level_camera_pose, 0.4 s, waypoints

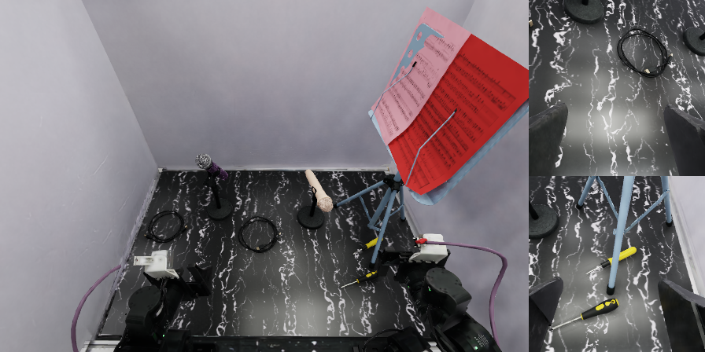R 372 642 314, 11 23 97, 99 -9 -9, 89. L -192 673 281, 16 26 95, 94 -33 -7, 90. Camera 885, 0 73 69, 100 0 0
R593661329511523597599491491089 L452668320516526595594467493090

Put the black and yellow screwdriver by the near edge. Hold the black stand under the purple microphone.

R590667330501538593596472510082 L451671332506536593595470505083
